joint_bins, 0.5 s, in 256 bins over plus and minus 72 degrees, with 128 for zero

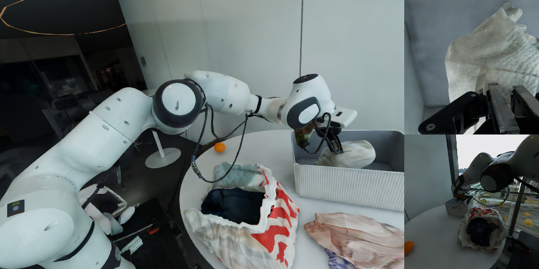R joints 12 62 -30 -61 24 141 37, 863 -113 134, 36 -19 -91, 74 65 16, 13. Camera 205 -387 557, 36 84 -40, 86 -46 -20

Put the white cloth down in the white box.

125 134 129 136 128 127 129 152
